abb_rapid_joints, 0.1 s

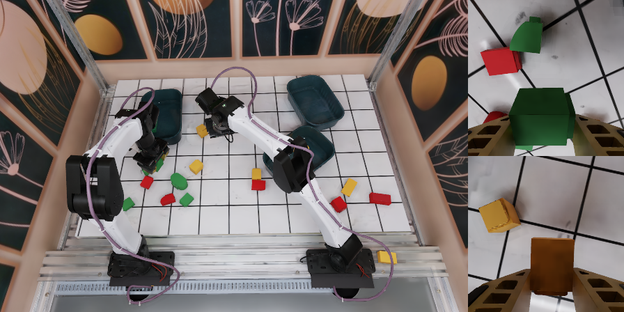R joints 44 146 140 -62 11 27, 446 63 83, 40 10 -91, 24 -97 -1, 31. L joints -5 101 75 -64 0 -66, 312 274 88, -1 -1 -100, 87 -49 0, 42. Camera -162 -2 956, 50 2 -87, -1 -100 -2
T_ROB_R: MoveAbsJ [44.0,146.0,139.8,-62.1,11.2,26.8], vmax, fine, tool0;
T_ROB_R: g_MoveTo 30.7;
T_ROB_L: MoveAbsJ [-5.1,100.8,74.6,-64.3,0.4,-66.3], vmax, fine, tool0;
T_ROB_L: g_MoveTo 41.6;

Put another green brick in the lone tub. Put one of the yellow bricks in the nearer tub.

T_ROB_R: MoveAbsJ [43.9,146.8,140.3,-62.2,10.7,26.8], vmax, fine, tool0;
T_ROB_R: g_MoveTo 0.0;
T_ROB_L: g_MoveTo 0.0;
